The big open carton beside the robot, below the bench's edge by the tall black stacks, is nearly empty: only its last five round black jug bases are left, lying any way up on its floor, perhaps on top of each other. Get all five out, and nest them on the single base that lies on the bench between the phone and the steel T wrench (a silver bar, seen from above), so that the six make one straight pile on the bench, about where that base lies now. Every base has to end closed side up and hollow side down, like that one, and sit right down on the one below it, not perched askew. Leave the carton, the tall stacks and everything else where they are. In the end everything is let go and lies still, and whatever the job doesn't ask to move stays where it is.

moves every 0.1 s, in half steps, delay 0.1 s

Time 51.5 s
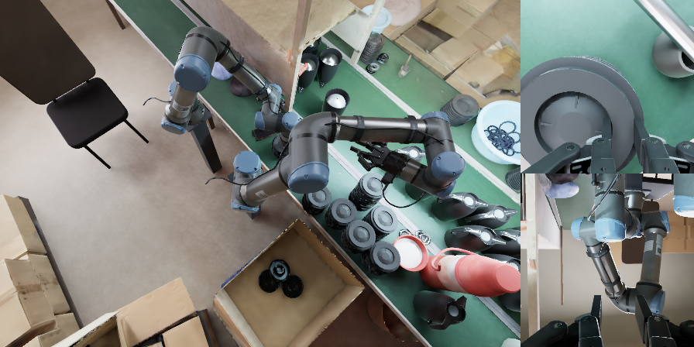C570 R579718355422521559440500420032 L526823396501600502503502400021

L499504502
L499506502
L499506502
L497508501
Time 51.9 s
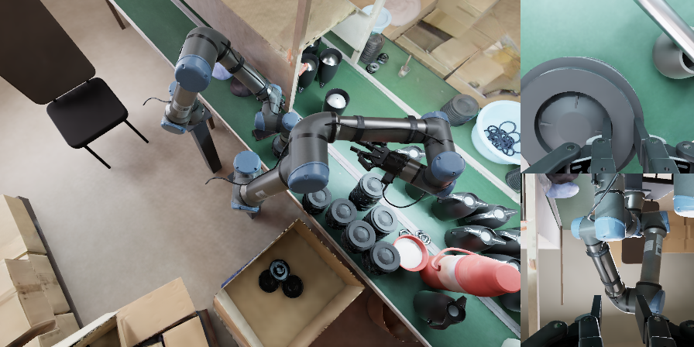C570 R579718355422521559440500420032 L527824396501600502503502400021

L497506501
L497506501
L497506501
L497506501
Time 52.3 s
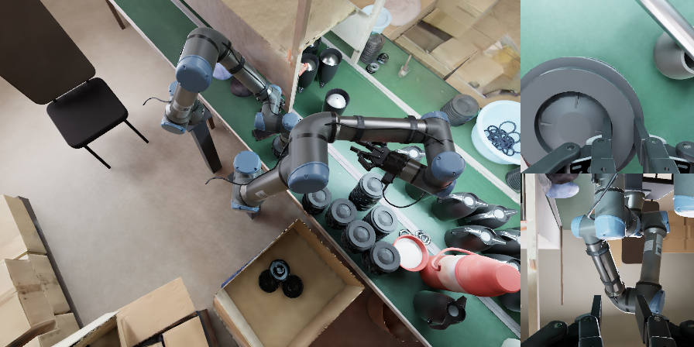C570 R579718355422521559440500420032 L526825396501600502503502400021

L497506501
L497504501
L497504501
L497504501
